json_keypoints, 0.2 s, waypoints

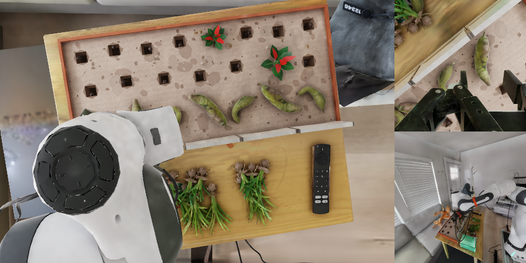R 556 194 146, 1 2 -100, 50 86 3, 47. Camera 602 102 777, -6 -5 -100, 0 -100 5
{"arm": {"points": [555.3, 191.5, 265.6, 539.4, 165.2, 144.8, 573.3, 223.5, 146.5]}}

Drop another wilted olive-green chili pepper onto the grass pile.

{"arm": {"points": [570.6, 198.5, 260.9, 553.1, 169.6, 140.9, 588.7, 227.4, 141.0]}}
